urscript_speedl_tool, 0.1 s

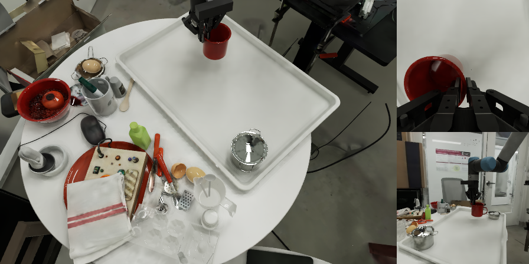R 12 585 628, 1 100 0, -93 1 -37, 9. Camera 739, -1 89 45, 100 1 0

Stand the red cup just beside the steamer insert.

speedl(in_tool([-0.126, -0.183, 0.042, 0.00, 0.00, 0.00]), a=5)
rq_move(255)
